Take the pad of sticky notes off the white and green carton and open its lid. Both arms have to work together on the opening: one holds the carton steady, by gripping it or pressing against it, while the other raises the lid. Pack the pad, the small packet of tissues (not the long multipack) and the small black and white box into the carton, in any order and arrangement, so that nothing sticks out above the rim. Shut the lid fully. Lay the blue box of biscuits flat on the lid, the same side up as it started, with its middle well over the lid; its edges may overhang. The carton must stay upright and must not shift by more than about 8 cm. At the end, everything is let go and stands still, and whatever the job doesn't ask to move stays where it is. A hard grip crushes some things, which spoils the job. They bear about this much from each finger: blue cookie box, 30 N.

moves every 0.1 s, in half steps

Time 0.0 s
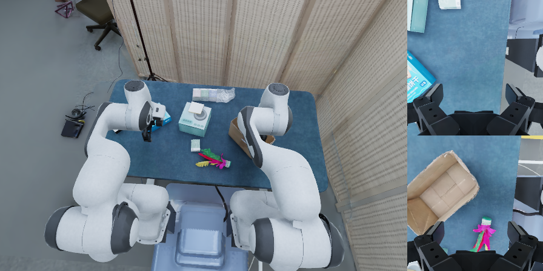C563 R559738372500600500494500400085e549654254 L432742378499600496494496400085e425654262

R482510500501490502460 L516510523500502500500
R464520500501480506460 L534520545500504500500
R448528500502472508460 L552530566500506500500
R454528499502476508460 L547530557497506499500
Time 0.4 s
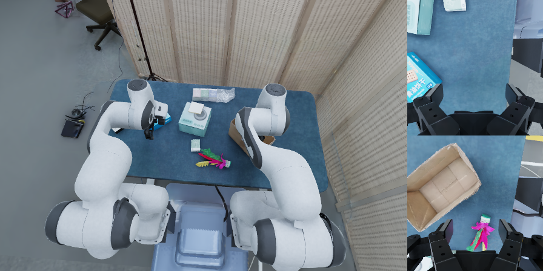C563 R557738373500600501500501400062e550654254 L434743382498600498492498400085e425653265

R452534498503474510460 L552534563495504498500
R448536500501472511460 L555536568496504497500
R441540499502468513460 L562538578496504497500
R453534500501476511468 L552530561
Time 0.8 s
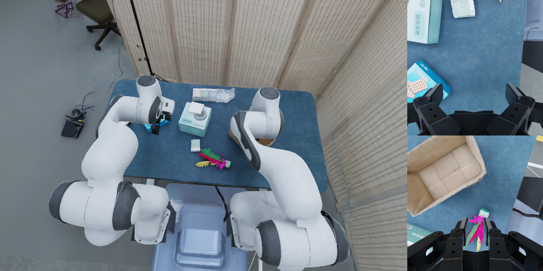C563 R549742373496600502515502401017e553654255 L441747391498600498488498401085e426649277

R453534500501474511478 L555534564496504497500
R450536499501472511488 L558534569496504497500
R442540501502468513500 L564538577498504496500
R454534499501476511500 L552530561
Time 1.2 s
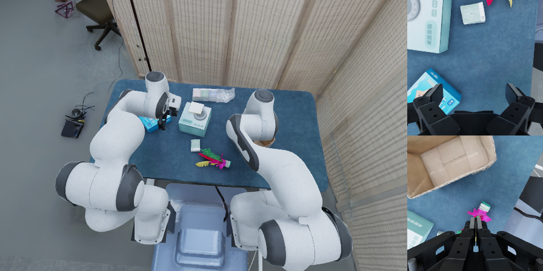C563 R542746373493600502527504404001e555653256 L448751400498600499485498401085e428647289

R452536498499474512500 L555534564496504497500
R450536499500472513500 L558536569
R442540501500468513499 L562538578498504496500
R455534500499476512499 L552532563
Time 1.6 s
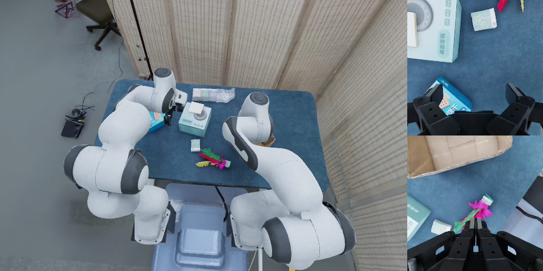C563 R535750373489599502540506408001e557652258 L454754408499600499482498402085e430646300

R453536500499474512499 L554536567497504499500
R451536500501472511499 L556538570497504499500
R444540500502468513499 L562538578499506498500
R454534499501476511499 L549532565
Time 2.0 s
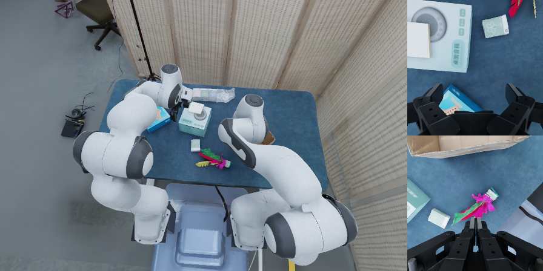C563 R528753374485599501551509414001e559651262 L461758416500600498479498402085e432647311

R453536497499476512499 L550536567
R450536499499472512499 L551538573498504501500
R444540500499468512499 L557540581501506502500
R455534500500476509499 L545534567
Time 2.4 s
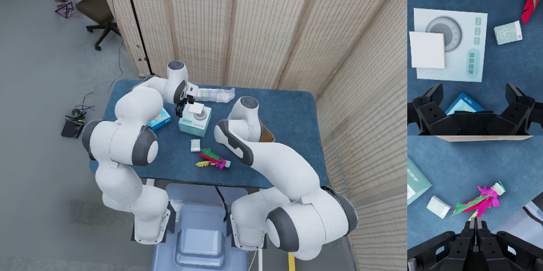C563 R522757373482598500561511422001e560650266 L468762425501600498477499403085e434650321

R454536499500476509499 L549536569499504503500
R451538500499472512499 L549538574499506503500
R444540500500468513499 L555540582501506502500
R457534500498476510499 L544534568
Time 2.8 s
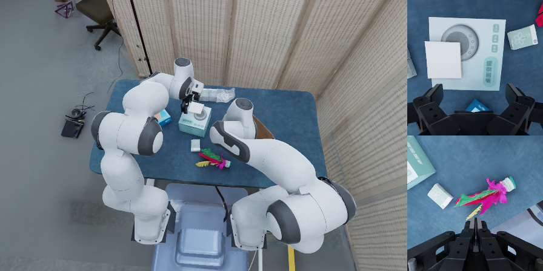C563 R516760373478598498569514429001e560649271 L474765432501600498474499403085e436653330

R455536500500476509499 L546536568499504503500
R452536502500474509499 L549538574502506504500
R444538504501468511499 L555538582502506504500
R455530505500476509499 L545532567
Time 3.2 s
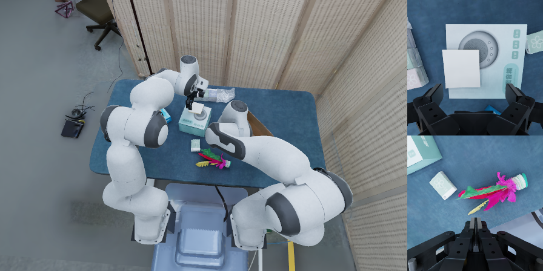C563 R508765373475597496578517440001e559647277 L481770442502600499471500404085e439659339

R450534508498472510499 L532526544
R446534509499470512499 L515516526
R444536509501470511499 L506508515
R457530508499478507499 L502502508
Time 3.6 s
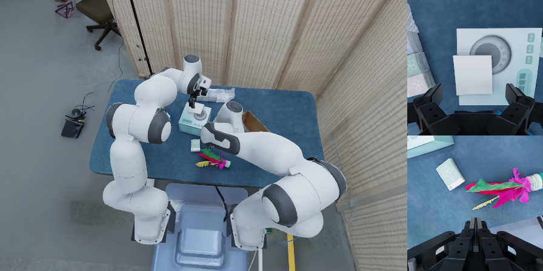C563 R501768373472596493585521451001e558646284 L484772446502600500470500405085e441662344

R462530508499480507499 L501502506
R466526508499482507499 L502504504
R469522509499484507499 L503506501
R471522508500486504499 L503506501
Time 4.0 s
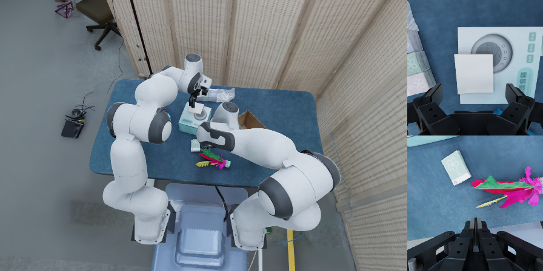C563 R497771373471595491588523458001e555646288 L484772446500600499470500404085e441663344

R473520509500486504499
R475520508500488504499
R477518507500488504499
R477518507500488504499
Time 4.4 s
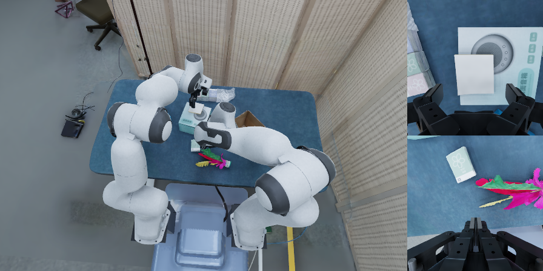C563 R494772373470595490590524463001e554646291 L484773447500600499470499404085e441663345

R480516506500490504499
R485514506500494504499
R489512505
R494510505
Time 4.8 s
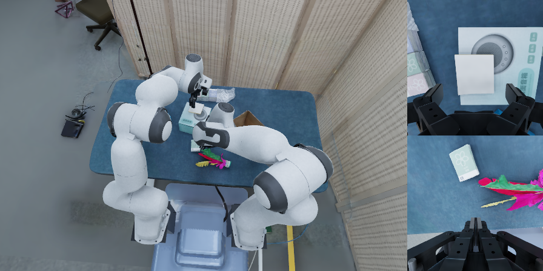C563 R493773373470595489591525466001e552646293 L484773447500600499470499404085e441663345

R494508505
R494508505
R496508505
R497506504
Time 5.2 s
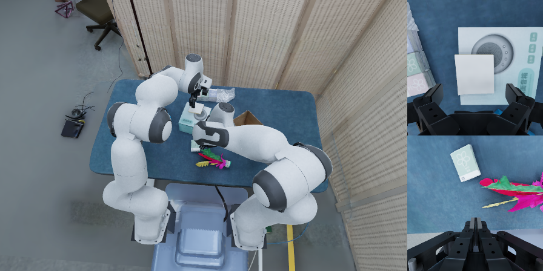C563 R492774374469594489591526467001e552646294 L484773447500600499470499404085e441663345

R499504503
hold
hold
hold
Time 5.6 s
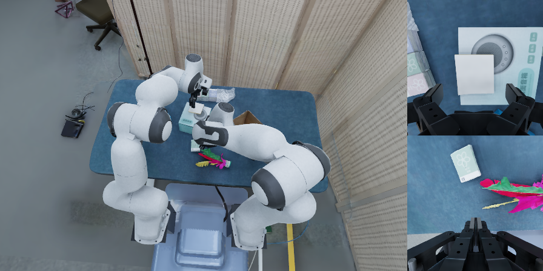C563 R492775374469594488591526467001e551646295 L484773447500600499470499404085e441663345

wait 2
L501526502500498500500
L502548504500494500500
L503556505500494500500
L504566507
L503566510
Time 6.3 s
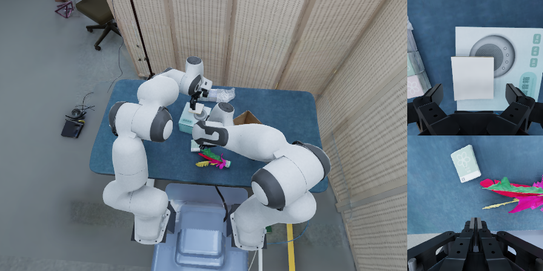C563 R492775374469594488591526467001e551646295 L484778446500600497472497404085e442665347

L501560511504496498500
L501548511
L498540510
L497534508
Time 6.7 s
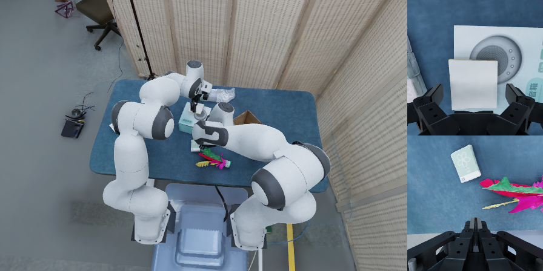C563 R492775374469594488591526467001e551646295 L485784446500600497473497404085e442667350

L497532508
L496532506
L496534506
L498534505
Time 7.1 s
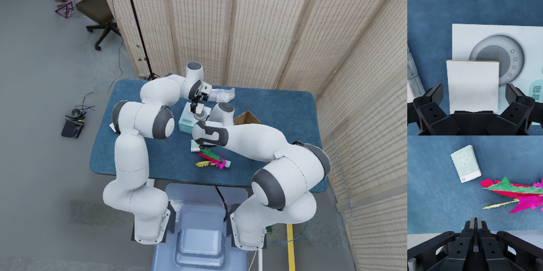C563 R492774374469594489591526467001e551646294 L485787446500600497473497404085e443668351

L499530507
L499524507
L497518508
L497514508
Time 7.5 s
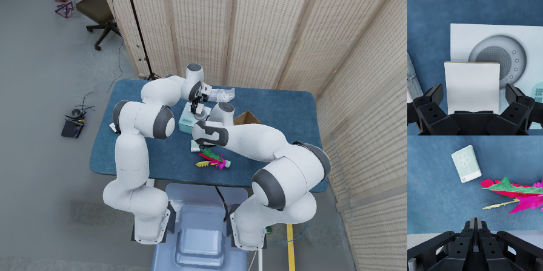C563 R492774374469594489591526467001e552646294 L485789446500600497473497404085e443669351

L497512508
L497512508
L498512505
L497510504
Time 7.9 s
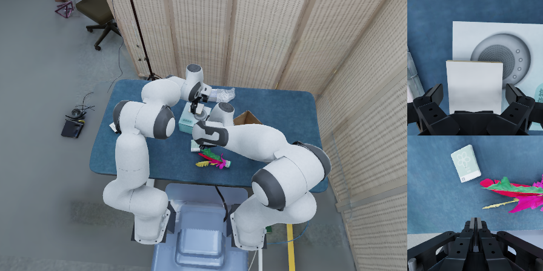C563 R492774374469594488591526467001e552646294 L484790447501600499474499403085e443669351

L499506503
hold
hold
hold
hold
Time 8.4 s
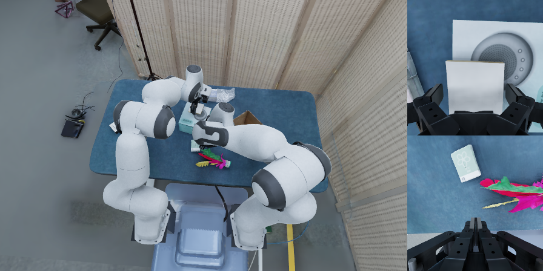C563 R492774374469594488591526467001e552646294 L484790447501600499474499403085e443669352

R498500501 L500498500500500500460
R496500502 L500500500500500500460
R496502505 L500500500500500500460
R493502508 L500500500500500500460
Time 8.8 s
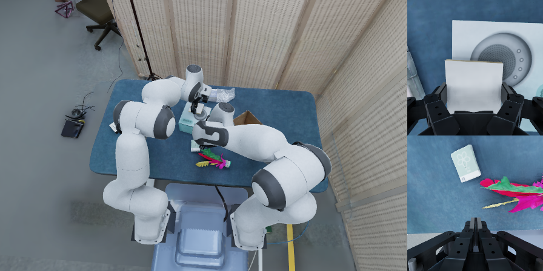C563 R492774374469594488591526467001e552646294 L484790447501600499474499403068e443669352

R489504514 L498476505500500500460
R483506520 L496448509500500500460
R478506527 L492434524497500486460
R473510534 L489424535494498471490
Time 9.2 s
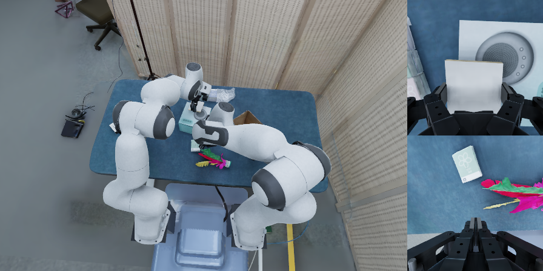C563 R491774375468594489590527467001e551646295 L484786449503600500475501403068e442668351

R467514541 L483426545489500456490
R465518545 L480436553486502446490
R460520550 L482446557484504443490
R458522553 L490456564486504442490
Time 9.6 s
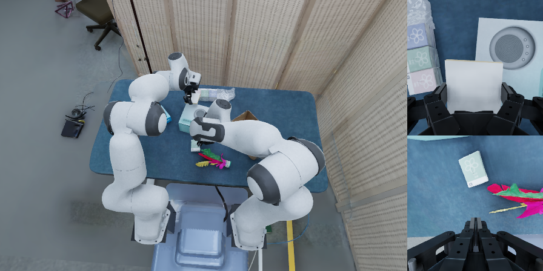C563 R489774378468594489590527466001e549647298 L479778456521598497477502403068e435668352

R454524559 L502474564487504439490
R451526563 L510486564488504437490
R447528568 L515502560490506436490
R443530569 L515512560490506436490
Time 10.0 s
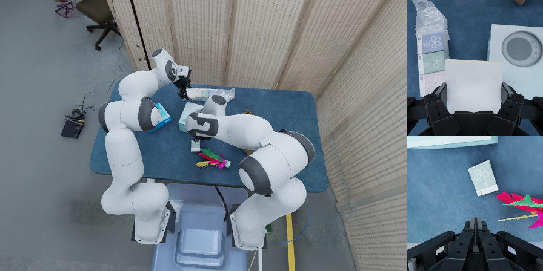C563 R484776386468594489590527466001e543648305 L475777464547588492479502402068e426675360

R436532578 L517518552491506439490
R431534585 L517518547493504443490
R426536592 L520518544495504446490
R440532571 L522502534499504458490
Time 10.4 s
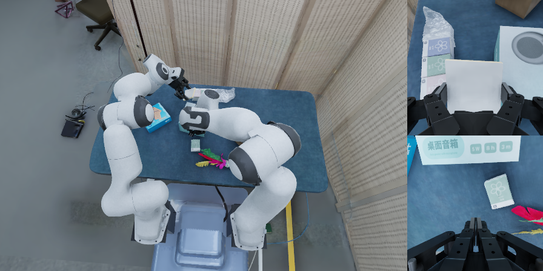C563 R477778396468594490590527467001e537651314 L474784469564576488480502402068e420686367

R440536571 L521502532499504458490
R442538566493498499499 L520500530499504458490
R443536565494500501499 L516500528500504457490
R447534563494500501499 L512502528501502459490
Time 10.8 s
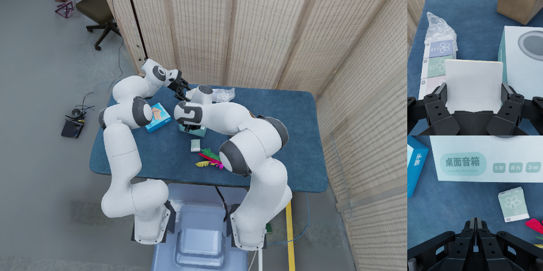C563 R470781404469594490591527468001e531656321 L475789471573567486480502402068e416694371

R458530549 L511492526502502465490
R468534539 L509490518502504470490
R475534531 L511486512502504474490
R481536525 L512482510502504474490
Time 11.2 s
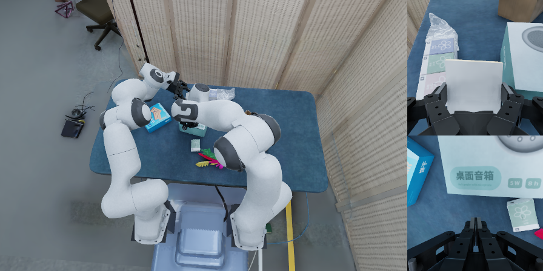C563 R467784409469594490591527468001e528659326 L474793472577562486481502402068e414700373

R482534523 L512480510503502476490
R484532522 L511480508503502476490
R485530523 L509478509504502478490
R487528522 L508478507506502477490
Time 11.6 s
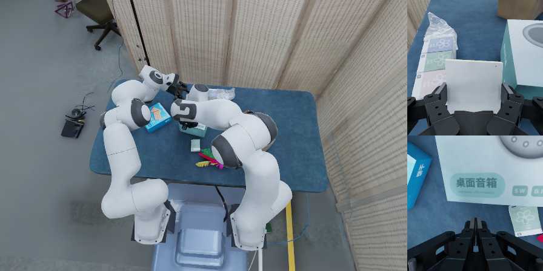C563 R467787411469595489591526467001e526661329 L474796471579560485481501402068e413702373

R487528522 L509476509506502477490
R488524520 L509472509504502478490
R489520517 L510468511505502479490
R487516514 L512466510506502481490
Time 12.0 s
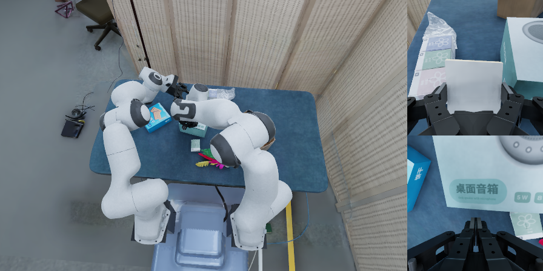C563 R467789412469595489591525466001e525662330 L474797471580558485481502402068e412703374

R488514513 L513464512506502481490
R489512510 L513462512504502482490
R495508507 L507470510503502485490
R497504504 L502482508502502490490
